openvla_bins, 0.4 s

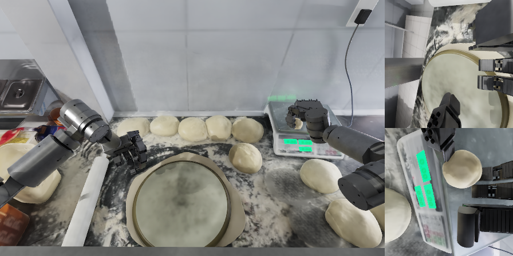R 519 -29 913, 0 69 72, -74 49 -46, 47, tips -58 -61 140, -73 -122 139, -42 -126 131, -5 -90 64. L -213 159 728, 60 80 -4, -49 41 77, 47, tips -57 82 129, -64 134 124, -42 161 129, -11 105 31. Base. Camera 790, -1 -69 -73

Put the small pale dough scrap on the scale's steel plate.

127 118 137 129 128 127 68 128 128 128 128 128 128 130 133 124 128 128 128 128 131 132 128 128 128 99 128 128 128 128 128 128 128 128 128 128 128 128 128 128 128
